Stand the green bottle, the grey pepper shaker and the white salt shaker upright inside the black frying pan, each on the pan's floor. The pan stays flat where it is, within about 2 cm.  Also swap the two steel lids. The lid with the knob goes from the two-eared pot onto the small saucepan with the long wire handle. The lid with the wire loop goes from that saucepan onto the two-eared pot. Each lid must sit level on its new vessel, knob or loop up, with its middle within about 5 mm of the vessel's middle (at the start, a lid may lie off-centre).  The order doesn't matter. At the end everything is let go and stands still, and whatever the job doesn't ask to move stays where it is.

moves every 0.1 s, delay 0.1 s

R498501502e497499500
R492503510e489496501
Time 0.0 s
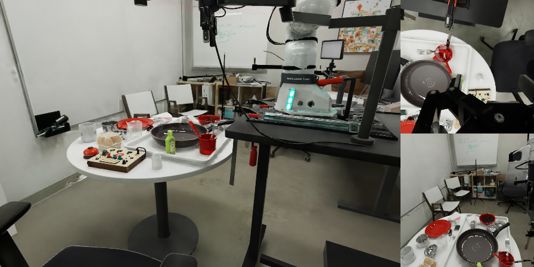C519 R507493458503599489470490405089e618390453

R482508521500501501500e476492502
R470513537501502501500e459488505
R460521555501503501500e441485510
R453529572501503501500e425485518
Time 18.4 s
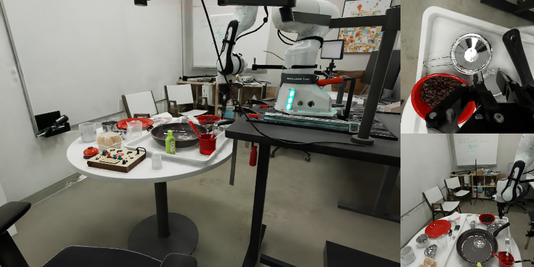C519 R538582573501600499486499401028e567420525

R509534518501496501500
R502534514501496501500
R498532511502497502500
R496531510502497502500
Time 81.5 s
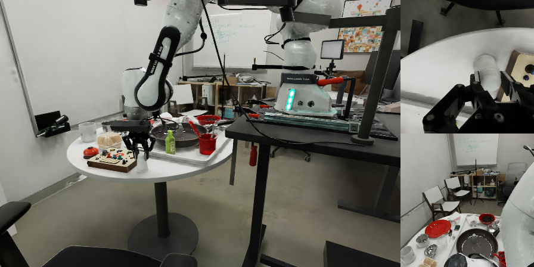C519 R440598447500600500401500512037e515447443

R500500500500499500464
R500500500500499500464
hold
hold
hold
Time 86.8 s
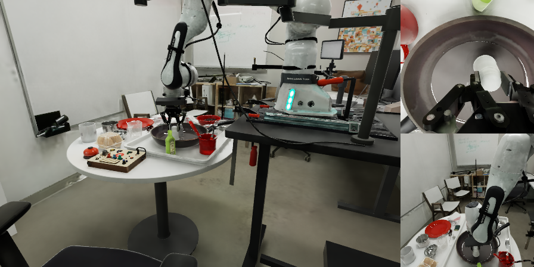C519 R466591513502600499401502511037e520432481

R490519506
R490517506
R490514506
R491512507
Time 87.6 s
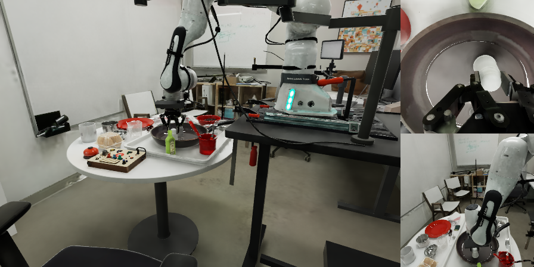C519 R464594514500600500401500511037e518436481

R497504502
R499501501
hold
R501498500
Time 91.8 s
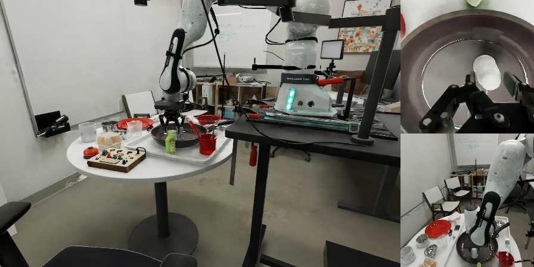C519 R463594515500600499401500512050e519435482

R502459500
R504453487
R505451474
R506461461
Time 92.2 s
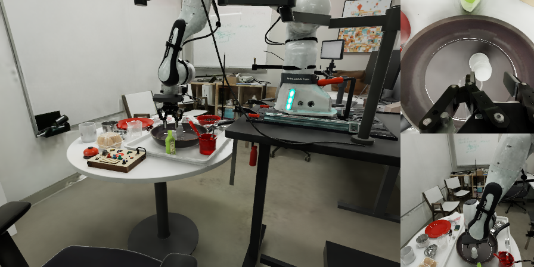C519 R462583512499600498401499511050e522428479

R507471453503501498500
R508482457503502498500
R508488461503503498500
R506491467503503499500
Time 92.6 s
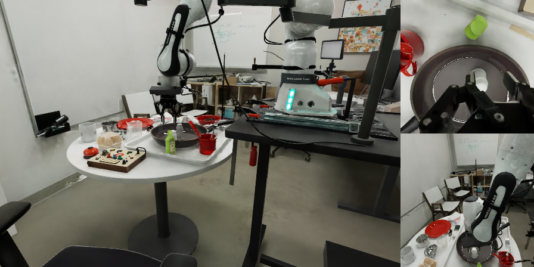C519 R462576497500600497400500509050e525420471

R504492473503503499500
R503493479503503500500
R502494488503503500500
R501498492503503500500
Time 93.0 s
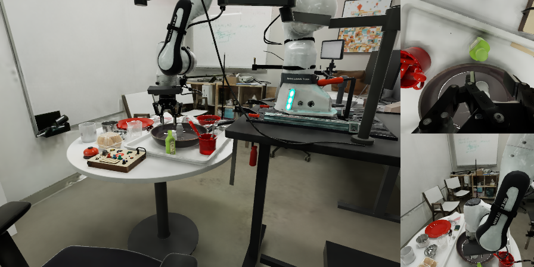C519 R463574488501600498400501509050e526418466

R501500494503503501500
R500502493503503501500
R499502493503503501500
R498502493503503501500
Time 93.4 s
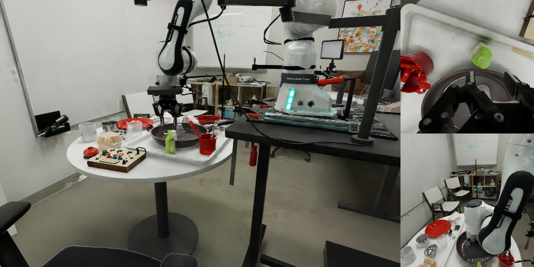C519 R463575486501600498400502510050e526418464

R497502493503503501500
R497503493503503501500
R497503495503503502500
R498503498503503502500
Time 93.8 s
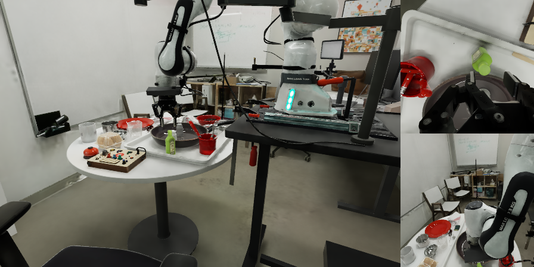C519 R463575482502600498400502510050e526418463

R497503501503503502500
R497503502503503502500
R496503502503503502500
R496502502503503502500
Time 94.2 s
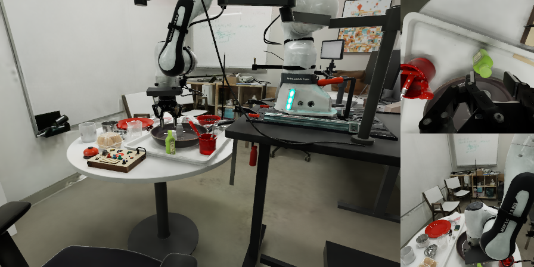C519 R464575482502600498401502510050e526418462

R496503503503502502500
R497503503
R499503503
R499503503
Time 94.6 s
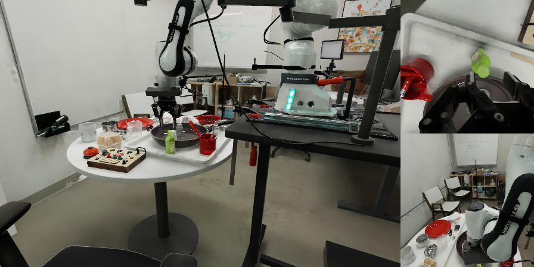C519 R463575482500600500401500512050e526418461

R499503502
R499502501
hold
hold
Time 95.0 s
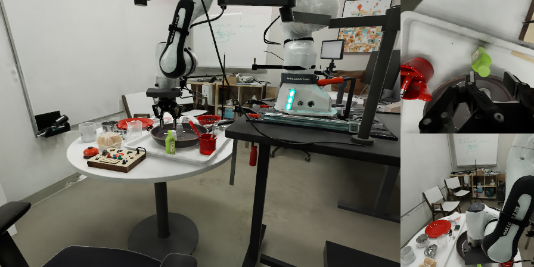C519 R463576483500600501401500512050e526419461

R498500499
R498500499
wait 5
R501503500
R503505500
R503508500
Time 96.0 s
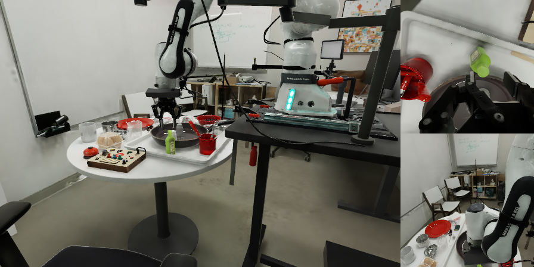C519 R463576483500600501401500512050e525419461

R504509500
R503509499
R501509499
R500509499
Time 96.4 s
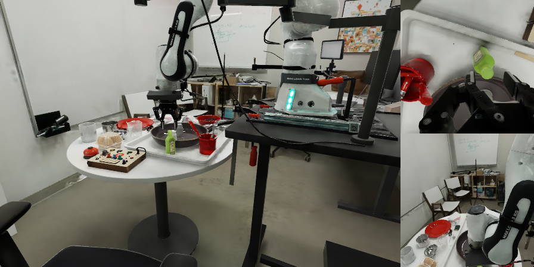C519 R464579483501600501401501512050e524421461

R499510500
R499510500
R499510501
R499510501
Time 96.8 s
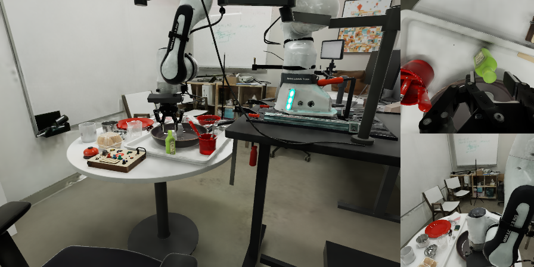C519 R465581482501600501401501512050e523422461

R498510501
R498510501
R498510500
R498509500
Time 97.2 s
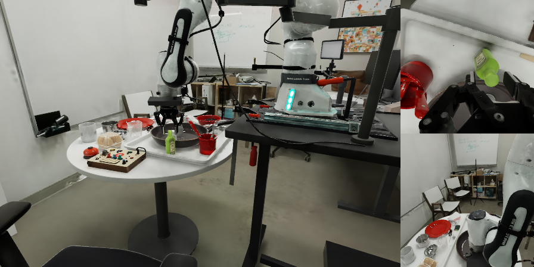C519 R465584483501600501401501513050e522425461

R498506500
R498504500
R498501501
R498500501
